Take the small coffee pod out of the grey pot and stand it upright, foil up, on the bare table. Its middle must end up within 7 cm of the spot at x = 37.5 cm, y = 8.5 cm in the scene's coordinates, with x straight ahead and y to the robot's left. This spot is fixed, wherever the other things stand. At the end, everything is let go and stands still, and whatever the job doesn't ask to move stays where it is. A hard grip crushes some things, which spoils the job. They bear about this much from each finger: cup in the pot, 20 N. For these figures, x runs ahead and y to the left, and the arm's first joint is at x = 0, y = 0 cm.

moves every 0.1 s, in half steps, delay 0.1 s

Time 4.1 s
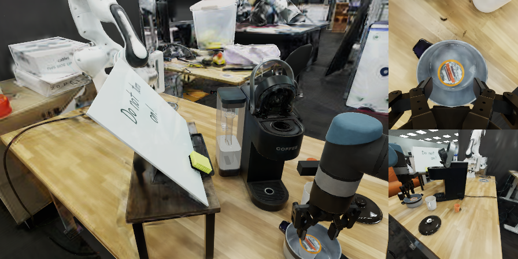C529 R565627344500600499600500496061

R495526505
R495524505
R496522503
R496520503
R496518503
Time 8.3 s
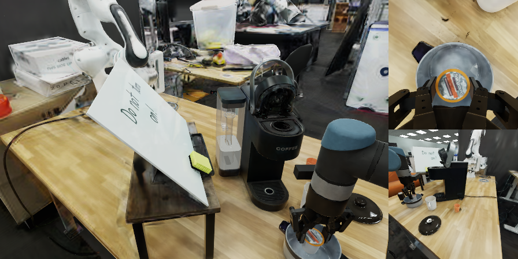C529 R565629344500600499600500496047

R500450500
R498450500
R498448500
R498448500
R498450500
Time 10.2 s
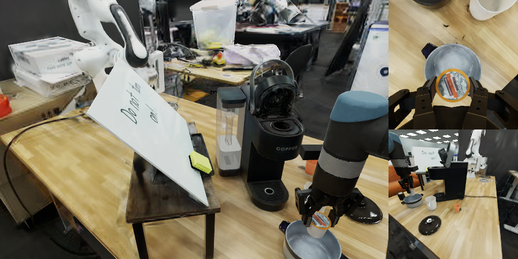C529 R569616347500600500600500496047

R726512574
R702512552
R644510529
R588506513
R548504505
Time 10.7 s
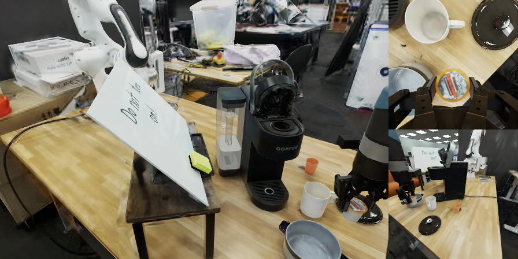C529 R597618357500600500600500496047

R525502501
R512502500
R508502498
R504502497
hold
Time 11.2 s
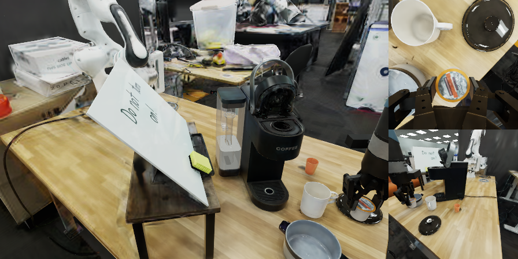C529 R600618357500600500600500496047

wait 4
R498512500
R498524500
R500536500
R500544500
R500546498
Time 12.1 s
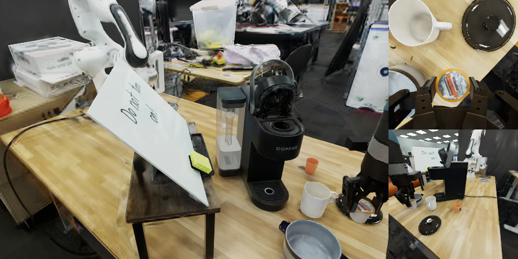C529 R600621357499600500600501496047

R502548498
R502542498
R502540498
R502536498
R502534498
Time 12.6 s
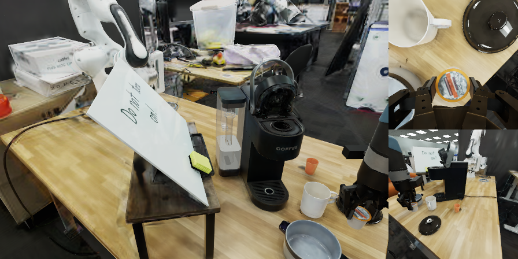C529 R600627357499600500600501496047

R502532498
R500530498
R500528498
R500526500
R502524498
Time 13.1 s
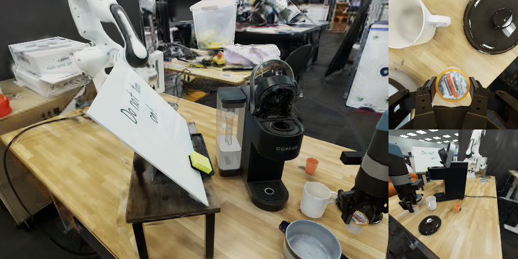C529 R600631357499600500600501496047

R502522498
R502520498
R502518498
R502516498
R502514498
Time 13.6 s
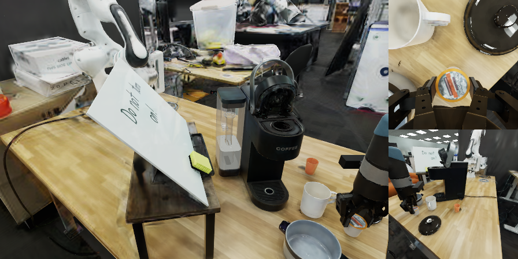C529 R600634357499600500600501496047

R502514498
R502512500
R502512500
R500512500
R500512500
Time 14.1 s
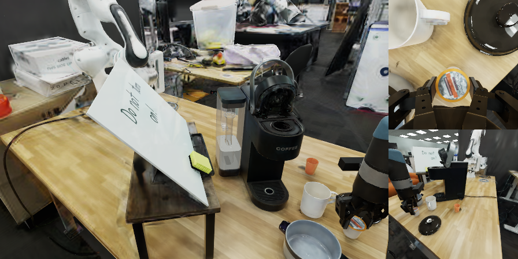C529 R600636357499600500600501496047

R500510500
R500510500
R500510500
R500510500
R500510500
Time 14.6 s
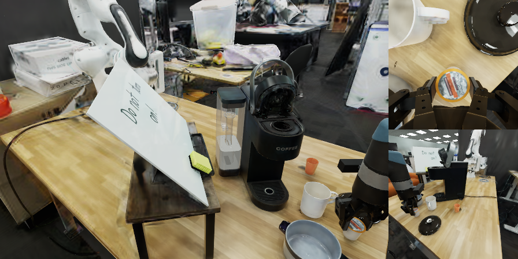C529 R600637357499600500600500496047

R500510500
R500508500
R500506500
R500504500
hold
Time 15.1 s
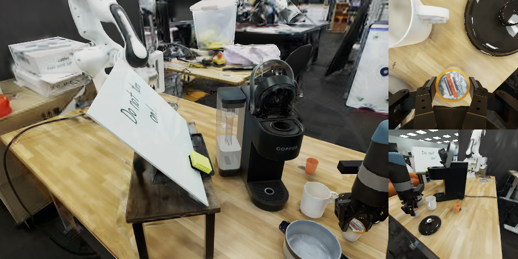C529 R600638357499600500600500496047

hold
hold
hold
R500500502500500500529
R500500502502500500529
R500500500502500500529
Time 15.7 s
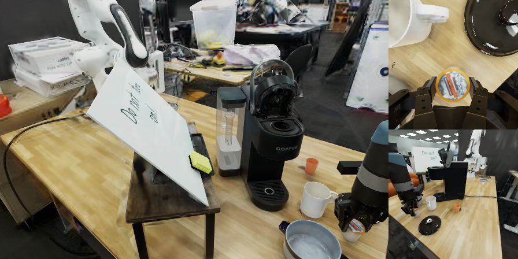C529 R600638357500600499600500496047

R500500500500500500529
R500488500500500500521
R500476498500500498506
R500464500
R500456500
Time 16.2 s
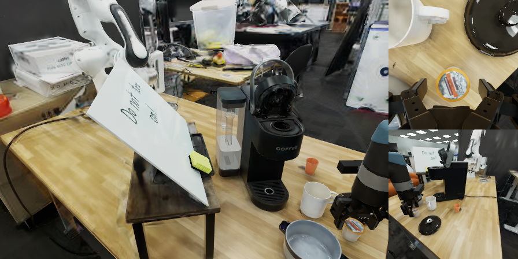C529 R600637357500600500600500496076

R500450500
R500452500
R500450500
R500450500
R500450500
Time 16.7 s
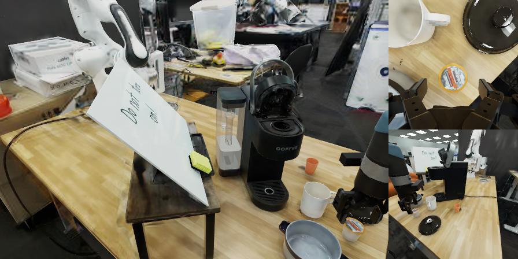C529 R600630357500600500600500496076

R500448500
R500448500
R500450500
R500462502
R500474502
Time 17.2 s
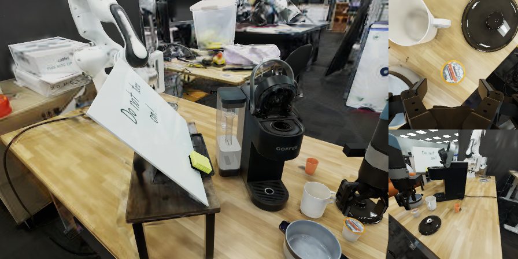C529 R600623356500600500600500496076

R500484502
R500490500
R500494500
R500496500
hold
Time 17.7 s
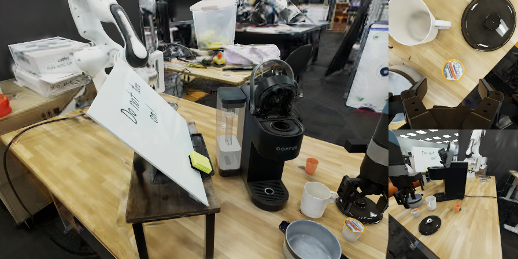C529 R600621357500600500600500496076

hold
hold
hold
hold
hold
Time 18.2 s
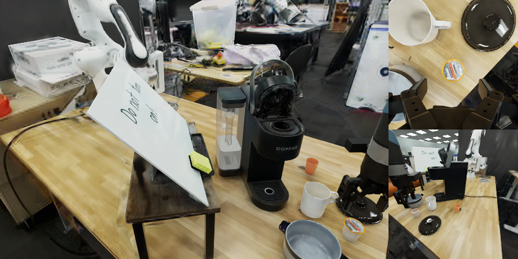C529 R600621357500600500600500496076

hold
hold
hold
hold
hold
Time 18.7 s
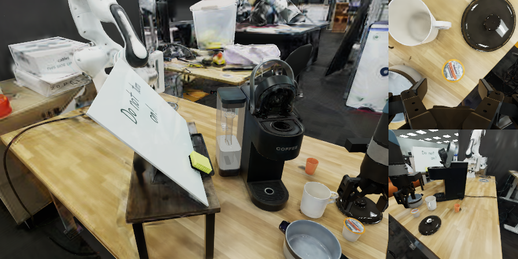C529 R600621357500600500600500496076

hold
hold
hold
hold
hold
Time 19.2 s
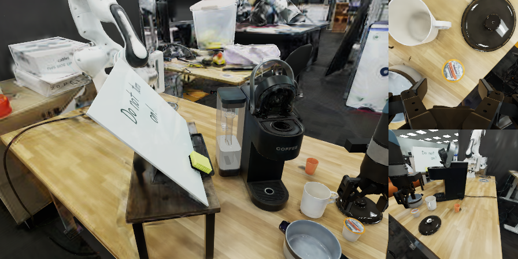C529 R600621357500600500600500496076

done
